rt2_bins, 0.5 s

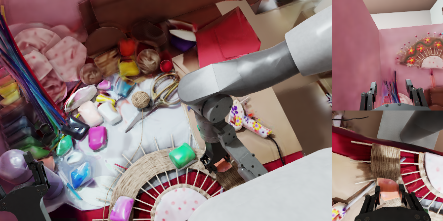R 241 -106 52, -32 -11 -94, -32 95 0, 35. L 331 290 287, 87 3 50, 2 -100 1, 57. Camera 116 85 832, 36 -14 -92, -36 -93 0

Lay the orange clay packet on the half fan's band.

0 127 128 118 128 128 130 192 128 128 128 128 128 128 52
